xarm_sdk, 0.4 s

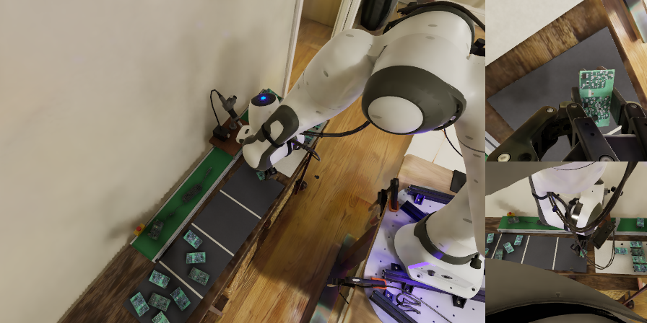R 498 -29 83, -14 8 -99, -81 56 16, 34. Camera 311 430 993, 27 -43 -86, -85 -53 0
arm.set_servo_cartesian([498.4, -29.4, 83.2, 170.7, -1.0, -124.7])
arm.set_gripper_position(324)

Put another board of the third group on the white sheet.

arm.set_servo_cartesian([482.7, -98.4, 89.6, 171.9, -0.1, -109.9])
arm.set_gripper_position(0)
